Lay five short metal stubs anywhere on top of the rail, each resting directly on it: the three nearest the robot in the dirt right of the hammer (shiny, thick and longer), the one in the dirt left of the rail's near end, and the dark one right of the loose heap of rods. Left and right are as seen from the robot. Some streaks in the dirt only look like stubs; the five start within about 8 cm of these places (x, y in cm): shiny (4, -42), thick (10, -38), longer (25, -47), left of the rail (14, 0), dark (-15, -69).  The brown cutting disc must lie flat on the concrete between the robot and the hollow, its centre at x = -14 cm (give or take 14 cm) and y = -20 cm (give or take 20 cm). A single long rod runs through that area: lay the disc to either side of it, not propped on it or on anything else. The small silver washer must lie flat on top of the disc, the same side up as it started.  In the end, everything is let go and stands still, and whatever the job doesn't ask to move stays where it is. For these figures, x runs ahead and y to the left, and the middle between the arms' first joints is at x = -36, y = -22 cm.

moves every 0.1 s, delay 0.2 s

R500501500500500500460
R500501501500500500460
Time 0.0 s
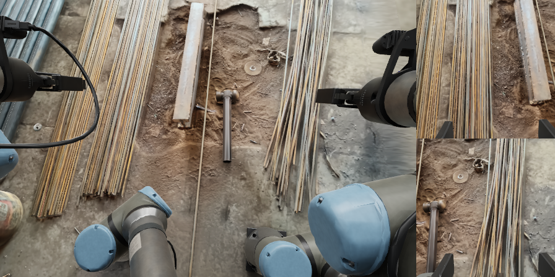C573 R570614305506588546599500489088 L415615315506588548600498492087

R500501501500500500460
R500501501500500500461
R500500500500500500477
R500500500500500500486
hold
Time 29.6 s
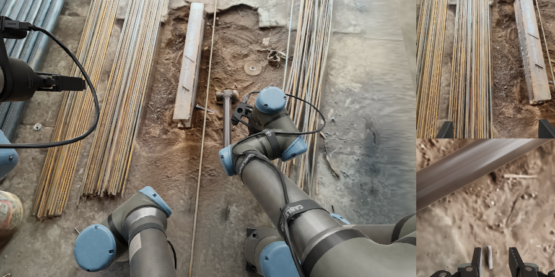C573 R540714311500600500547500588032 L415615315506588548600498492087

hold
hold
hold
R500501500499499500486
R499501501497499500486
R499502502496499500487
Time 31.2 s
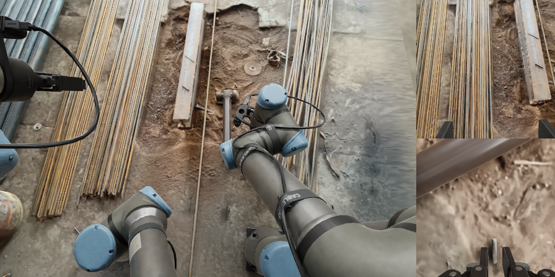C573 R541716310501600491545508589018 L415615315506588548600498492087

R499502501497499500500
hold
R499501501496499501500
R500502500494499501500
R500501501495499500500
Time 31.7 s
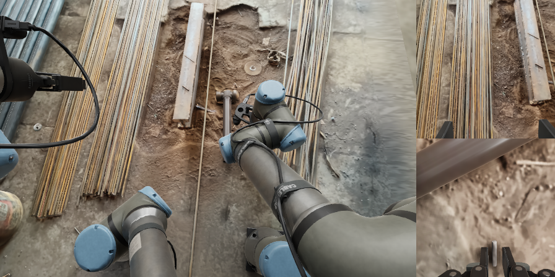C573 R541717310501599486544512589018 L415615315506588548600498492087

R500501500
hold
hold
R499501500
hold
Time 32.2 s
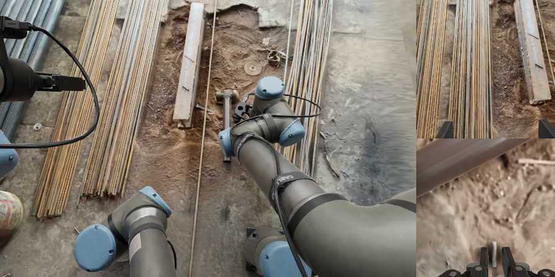C573 R541717310501598481543516589018 L415615315506588548600498492087

R500502500
hold
R500502499
hold
R500500500
hold
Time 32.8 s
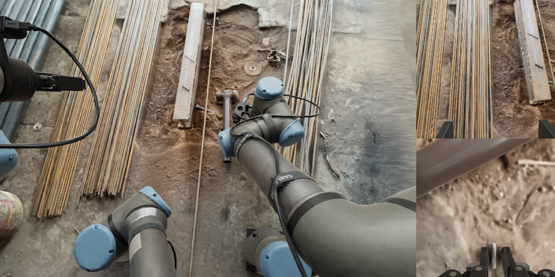C573 R541718310501598482543516589018 L415615315506588548600498492087

R500499500
R500498501
hold
hold
hold
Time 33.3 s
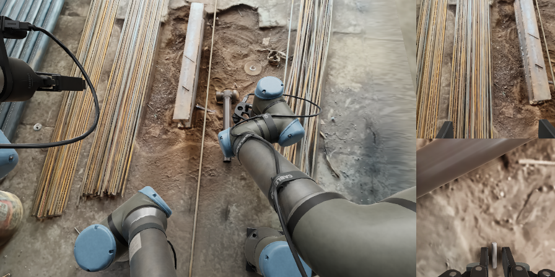C573 R541717310501598481543517589018 L415615315506588548600498492087

hold
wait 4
R500500500500500500482
R500500500500500500482
R500500500500500500483
hold
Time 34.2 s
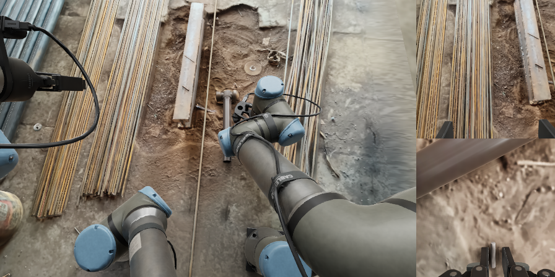C573 R541717311501598481543516589010 L415615315506588548600498492087

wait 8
R500498499
R500496499
R499487500503496501497
R499480501505492501497
R497466502508487501497
R496459502510485501497
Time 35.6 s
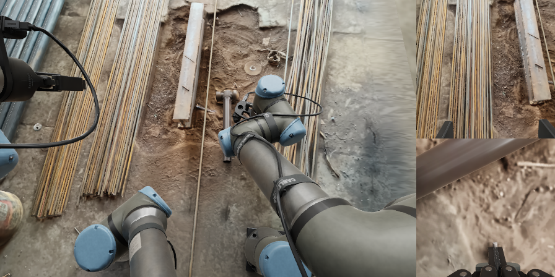C573 R541714311501599483541515590003 L415615315506588548600498492087

R493452503511483502497
R491452504511482502497
R493469503506489501497
R496487502503495501497
hold
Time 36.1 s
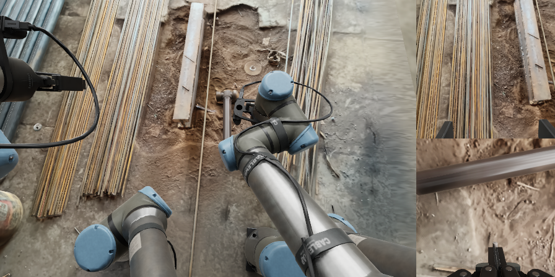C573 R538695312500600499518501598003 L415615315506588548600498492087

hold
hold
hold
R493500506
R472496524
R441492548
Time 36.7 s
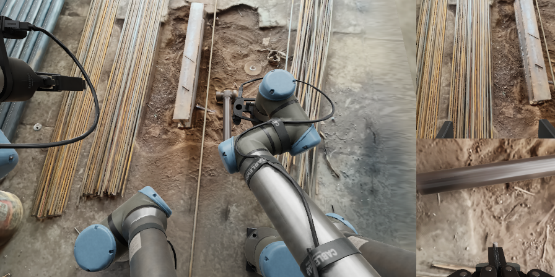C573 R537693313500600500515500599003 L415615315506588548600498492087

R411493565
R389499570
R379507563
R382513551
R400515535
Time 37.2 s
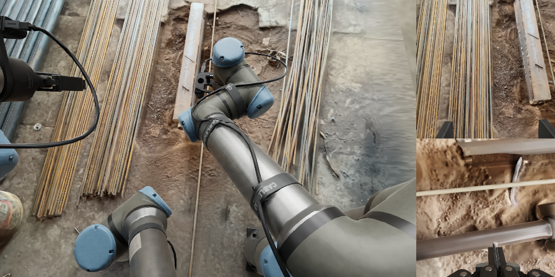C573 R504692336500600500515500599003 L415615315506588548600498492087

R433511520
R469506507
R492502501
hold
hold
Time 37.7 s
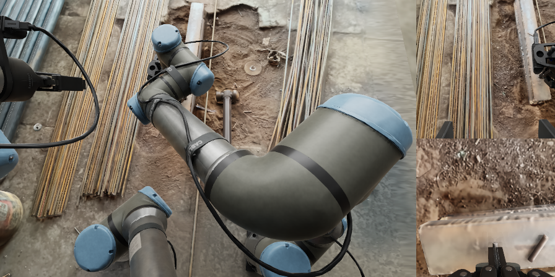C573 R471696348500600500515500599003 L415615315506588548600498492087

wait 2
R499502500
R499503500
R499502500
R500502500
R500502500
R500503500
R500503500
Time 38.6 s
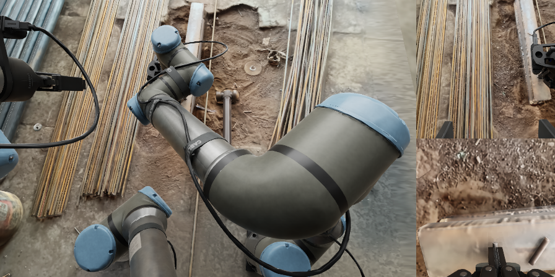C573 R470697348500600500515500599003 L415615315506588548600498492087

R500503500
R500503500
R500503500
R500502500
R500500500
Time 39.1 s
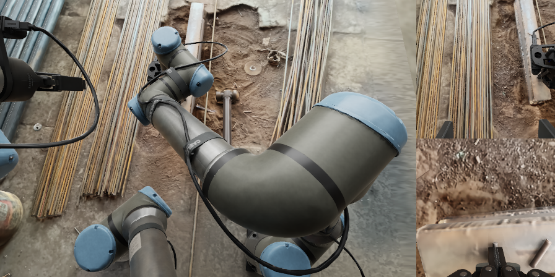C573 R470698348500600500515500599003 L415615315506588548600498492087

hold
R500499500
hold
R500499500500500500530
R500499500500500500530
R500499500500500500529
R500499500500500500516
R500495500
R500491500
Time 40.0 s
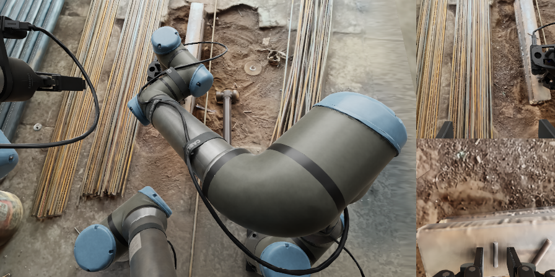C573 R470698348500600500515500599030 L415615315506588548600498492087

R502479499500508500500
R504470498500517500500
R503476498500515500500
R502489499500506500500
hold
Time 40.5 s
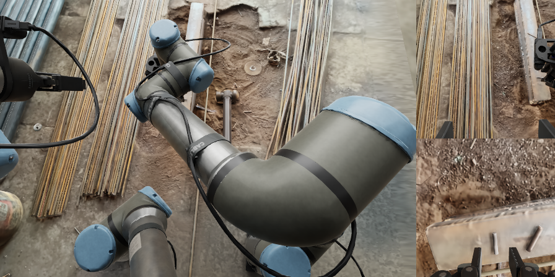C573 R471690348500600500530500595032 L415615315506588548600498492087

hold
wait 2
R506499501500501501500
R524500504501504500500
R552502507500508500500
R581504507500512500500
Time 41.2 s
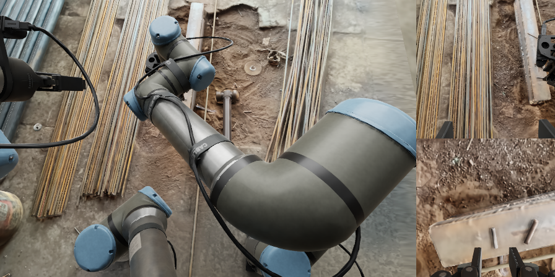C573 R472690348500600500530500595032 L415615315506588548600498492087

R604504503500515500500
R623506493500518500500
R637508481500521500500
R646511464500523500500
R647512446500525500500
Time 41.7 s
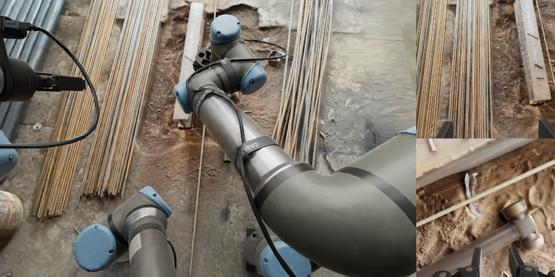C573 R514691349500600500550500587032 L415615315506588548600498492087

R593509460500516500500
R589510449500517500500
R593514432500519500500
R582512437499517500500
R570513431500517500500
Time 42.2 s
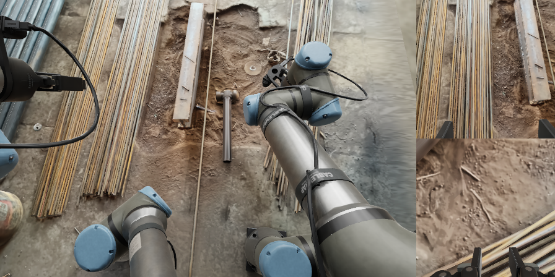C573 R573697324500600500577500563032 L415615315506588548600498492087

R567516416500519500500
R582522381500526500500
R560522384499524500500
R542522389499522500500
R526522399500520500500
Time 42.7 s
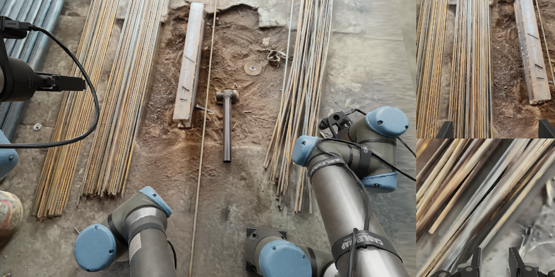C573 R602703288500600500592500539032 L415615315506588548600498492087

R514519411500518500500
R505517428500515500500
R500512447500511500500
R499508468500506500500
R499504486
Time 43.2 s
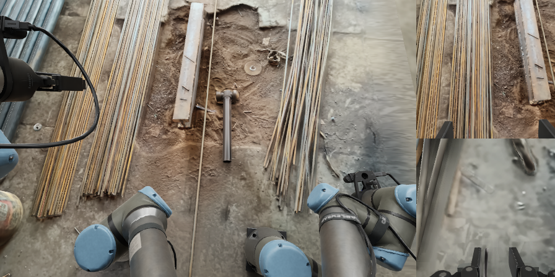C573 R612712247500600500599500511032 L415615315506588548600498492087

R499502496
R499501499
hold
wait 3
R499501500500500500485
R498502501500500500485
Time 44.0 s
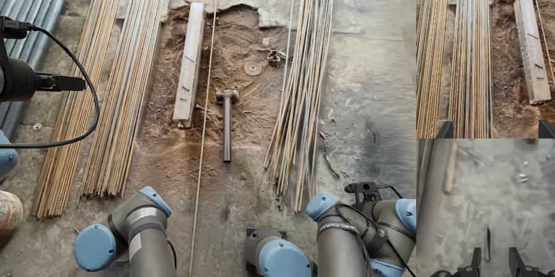C573 R612713242500600500600500507032 L415615315506588548600498492087

R498502502500500500487
R498502502
hold
R499501501
R499501502
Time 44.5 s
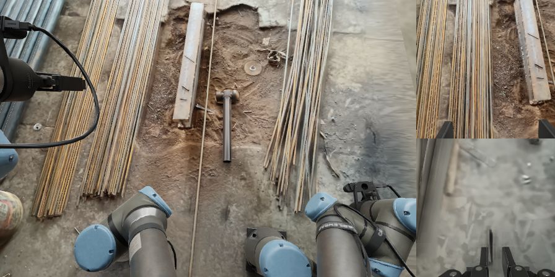C573 R611714242500600500600500507018 L415615315506588548600498492087

R499502502
R498502502
R499502501
R499502501
R499502501500499500500
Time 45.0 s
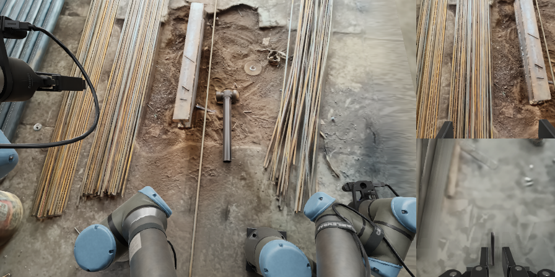C573 R611714243500600500600500507018 L415615315506588548600498492087

R499502501
R499502502
R500502501
R499502501
R500502500
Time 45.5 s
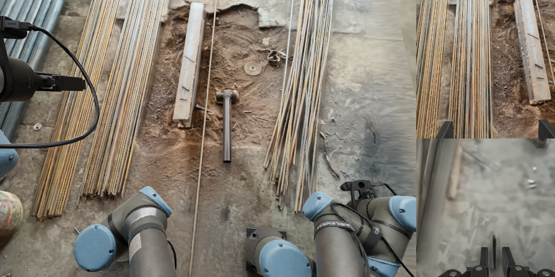C573 R610715244500600500600500508018 L415615315506588548600498492087

hold
R500501500
R500501500
hold
hold
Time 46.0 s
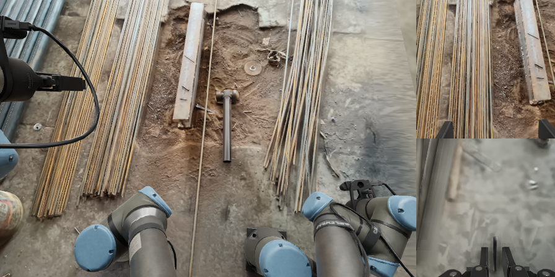C573 R610716244500600500600500508018 L415615315506588548600498492087

R500501500
hold
hold
R500501500
hold
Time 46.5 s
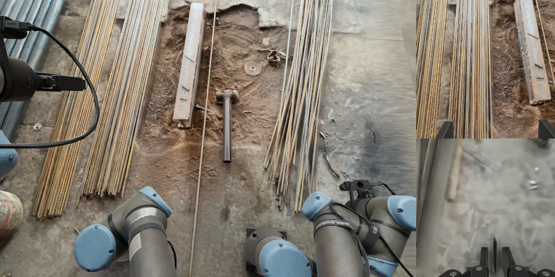C573 R610716244500600500600500508018 L415615315506588548600498492087

hold
R500501500
hold
hold
hold
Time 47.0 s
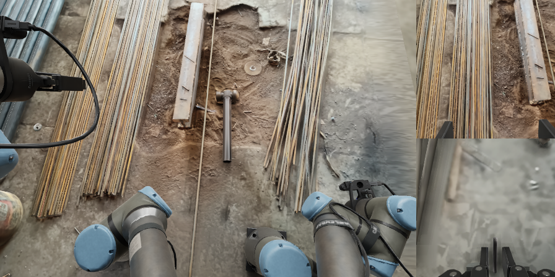C573 R610716244500600500600500508018 L415615315506588548600498492087

R500501500
hold
hold
R500501500
hold
hold
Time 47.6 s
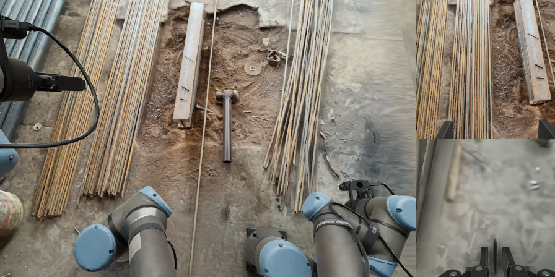C573 R610717244500600500600500508018 L415615315506588548600498492087

R500500500
R500500500
hold
R499498499
hold
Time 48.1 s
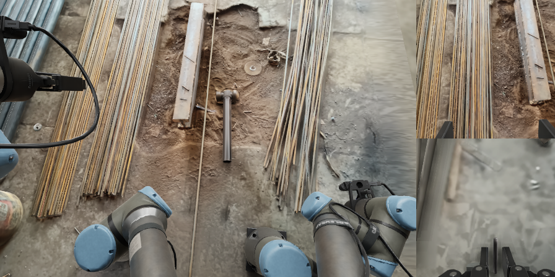C573 R610717244500600500600500508018 L415615315506588548600498492087

hold
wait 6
R500501500
hold
hold
hold
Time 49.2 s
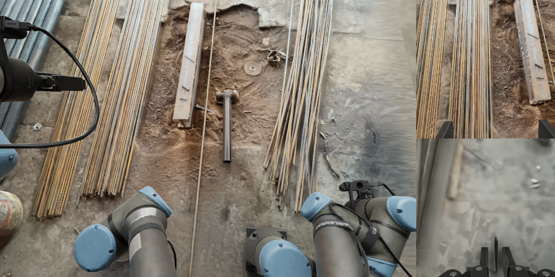C573 R610716243500600500600500508018 L415615315506588548600498492087

hold
R500500500500500500482
R500500500500500500482
R500500500500500500483
hold
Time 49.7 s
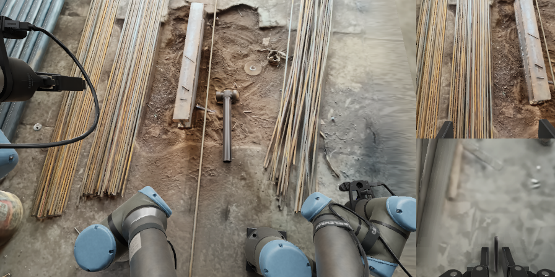C573 R610716243500600500600500508010 L415615315506588548600498492087

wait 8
R500497500
R500495501
R498486502500495500497
R497480504500490500497
R489469510501483500497
